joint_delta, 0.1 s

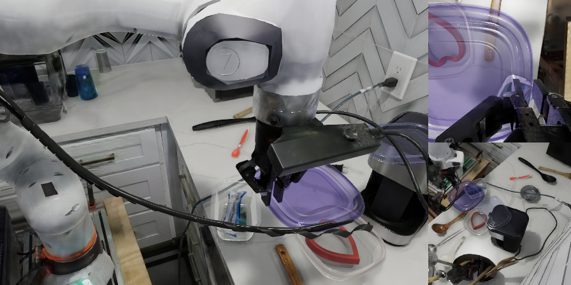R joints 10 -28 -39 -125 -16 104 -105, 366 -266 212, 0 1 -100, -99 13 0, 19. Camera 118 -554 592, 35 74 -58, 90 -44 -2

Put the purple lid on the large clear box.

R527569450507519559459481
